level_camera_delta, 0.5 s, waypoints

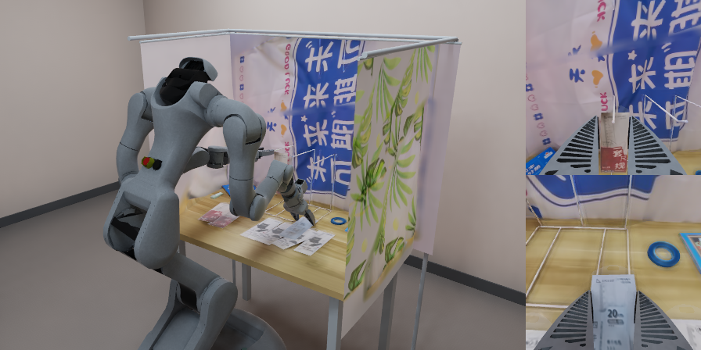R 189 896 1866, 34 79 51, 83 0 -56, 72. L 17 612 1998, 61 17 78, 79 0 -61, 50. Camera 915, 0 34 94, 100 0 0

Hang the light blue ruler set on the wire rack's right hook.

R483438469523501483495 L507502509500500501495
